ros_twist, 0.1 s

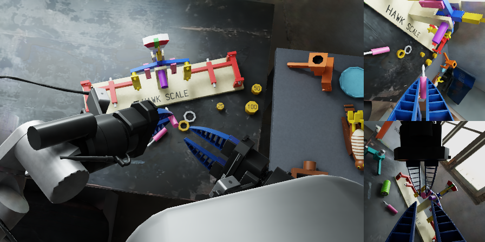R 300 -58 148, 76 65 -9, 49 -48 72, 26. L 350 -16 141, 29 -70 -66, 49 -48 73, 11. Camera 126 7 869, 28 -7 -96, -23 -97 0

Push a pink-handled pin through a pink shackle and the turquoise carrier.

right_twist: {linear: {x: 0.055, y: 0.040, z: -0.011}, angular: {x: 0.05, y: -0.06, z: 0.07}}
right_gripper: {position: 0.026}
left_twist: {linear: {x: 0.000, y: -0.005, z: -0.003}, angular: {x: -0.02, y: 0.00, z: 0.00}}
left_gripper: {position: 0.000}
